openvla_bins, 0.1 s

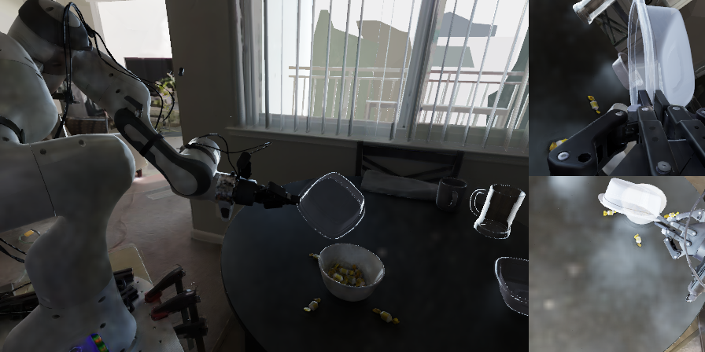R 86 68 828, 99 16 -1, 7 -47 -88, 6. Camera 585, 0 -91 -41

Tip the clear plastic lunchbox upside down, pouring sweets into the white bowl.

123 124 146 115 123 131 1
